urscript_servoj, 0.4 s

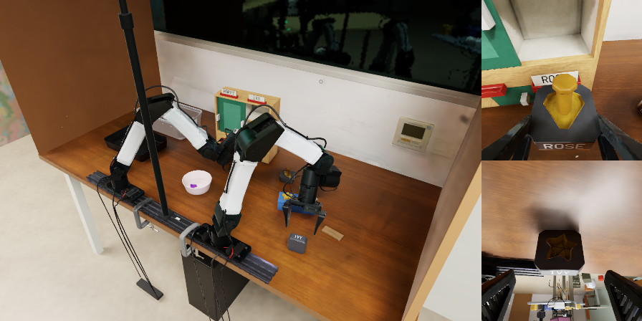R joints -36 108 71 -73 23 -45, 166 -453 80, -48 -12 -87, 23 -97 1, 90. L joints -54 121 70 15 -53 -25, 400 -81 111, 92 6 -38, 4 -100 -7, 60. Camera -598 -742 901, 67 47 -57, 57 -82 -1
servoj([-0.6370, 1.8774, 1.2328, -1.2806, 0.3982, -0.7852]) # right
rq_move(6) # right
servoj([-0.9419, 2.1164, 1.2253, 0.2671, -0.9225, -0.4370]) # left
rq_move(89) # left

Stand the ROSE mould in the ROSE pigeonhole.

rq_move(5) # right
servoj([-0.9162, 2.1039, 1.2665, 0.3055, -0.9561, -0.4138]) # left
rq_move(202) # left
